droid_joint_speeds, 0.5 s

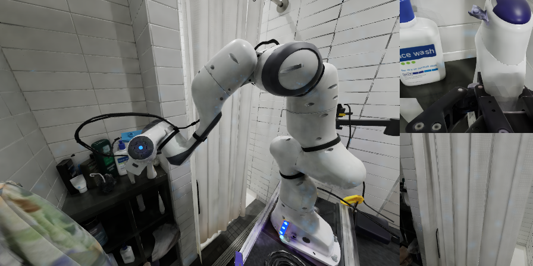R joints 67 17 -31 -116 -76 137 -62, 616 309 253, 80 -33 -50, -37 -93 1, 24. Camera -9 530 575, 67 -67 -33, -71 -70 -4

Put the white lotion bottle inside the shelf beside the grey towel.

[-0.01, 0.00, 0.01, 0.00, -0.01, 0.00, 0.01, 1.00]
